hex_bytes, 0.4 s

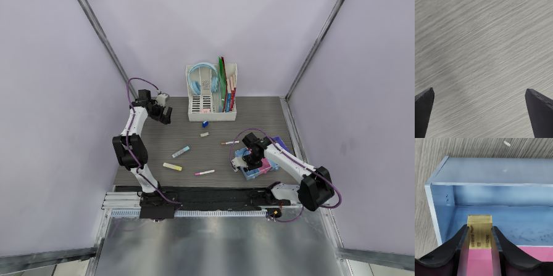R 221 876 324, -18 98 -9, -34 3 94, 21. L -292 803 614, 31 80 51, 87 -2 -50, 88. Camera 966, -3 86 50, 100 3 0

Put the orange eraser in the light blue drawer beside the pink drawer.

7D07F68DD8067FF801FFF800800800800800800000
